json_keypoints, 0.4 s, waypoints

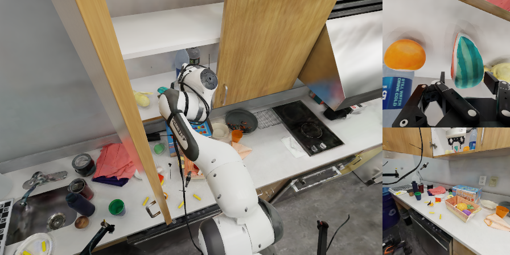R 795 171 570, 64 41 -65, -54 84 0, 71. Camera 91 159 1174, 62 -9 -78, -15 -99 0
{"arm": {"points": [718.9, 122.4, 648.5, 819.7, 133.3, 569.8, 770.9, 209.5, 570.0]}}

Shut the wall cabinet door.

{"arm": {"points": [653.9, 84.6, 682.4, 754.1, 94.8, 603.3, 706.2, 170.9, 603.4]}}
